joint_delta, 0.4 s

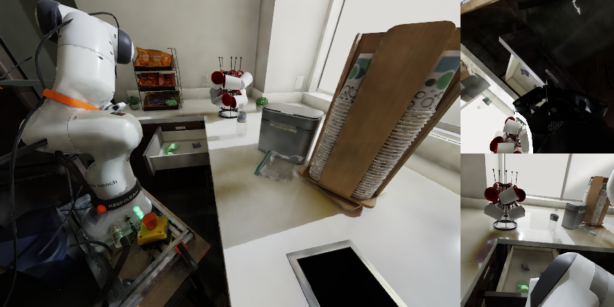R joints 41 36 33 -107 -51 99 101, 288 443 -15, 38 -54 -75, 12 84 -53, 2. Camera -71 -508 412, 68 49 -55, 59 -81 1

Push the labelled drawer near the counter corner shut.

R515593455541450528525499
